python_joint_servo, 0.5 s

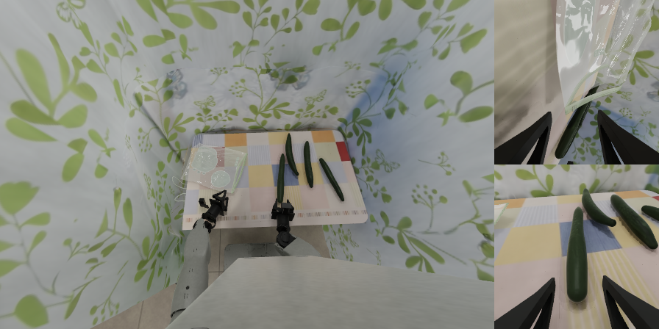R joints 17 -19 40 82 -21 19 -42, 369 -118 71, 92 -13 -36, -14 -99 -1, 54. L joints -21 3 3 -78 91 30 8, 415 178 54, 81 -44 -39, 45 5 89, 52. Torso joints -65. Base. Camera 161 58 961, 43 0 -90, -3 -100 -1
right.servo_j([0.303, -0.340, 0.698, 1.436, -0.368, 0.330, -0.733])
right.gripper.move(0.054)
left.servo_j([-0.370, 0.052, 0.059, -1.354, 1.593, 0.528, 0.133])
left.gripper.move(0.052)
torso.move(-0.065)
base.move(0.000, 0.000, 0.000)

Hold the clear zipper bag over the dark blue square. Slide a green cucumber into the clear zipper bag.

right.servo_j([0.201, -0.241, 0.653, 1.196, -0.373, 0.403, -0.636])
right.gripper.move(0.055)
left.servo_j([-0.250, 0.048, 0.036, -1.226, 1.581, 0.512, 0.156])
left.gripper.move(0.051)
